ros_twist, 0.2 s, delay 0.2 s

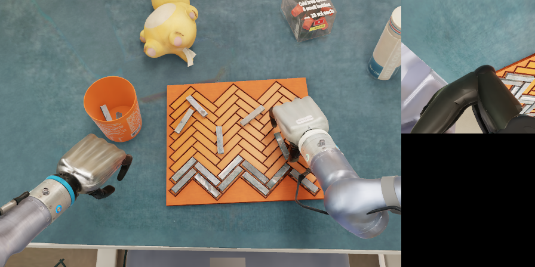R 385 -99 31, -16 39 -91, 92 38 0, 74, tips -39 84 123, -51 144 130, -52 80 88, -62 79 67, -76 79 55. L 265 220 87, -18 -29 -94, 86 -51 0, 16, tips 16 97 107, 39 118 131, 41 76 89, 54 80 72, 68 78 57. Camera -3 -3 862, 44 8 -90, 5 -100 -6

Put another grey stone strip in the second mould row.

right_twist: {linear: {x: 0.001, y: -0.001, z: -0.010}, angular: {x: 0.01, y: -0.01, z: -0.04}}
right_gripper: {position: 0.065}
right_thumb: {thumb_x: 0.000, thumb_y: 0.000, thumb_z: 0.000}
right_index: {index_x: 0.000, index_y: 0.000, index_z: 0.000}
right_middle: {middle_x: 0.000, middle_y: 0.000, middle_z: 0.000}
right_ring: {ring_x: 0.000, ring_y: 0.000, ring_z: 0.000}
right_little: {little_x: 0.000, little_y: 0.000, little_z: 0.000}
left_twist: {linear: {x: 0.000, y: 0.000, z: 0.000}, angular: {x: 0.00, y: 0.00, z: 0.00}}
left_gripper: {position: 0.022}
left_thumb: {thumb_x: 0.000, thumb_y: 0.000, thumb_z: 0.000}
left_index: {index_x: 0.000, index_y: 0.000, index_z: 0.000}
left_middle: {middle_x: 0.000, middle_y: 0.000, middle_z: 0.000}
left_ring: {ring_x: 0.000, ring_y: 0.000, ring_z: 0.000}
left_little: {little_x: 0.000, little_y: 0.000, little_z: 0.000}
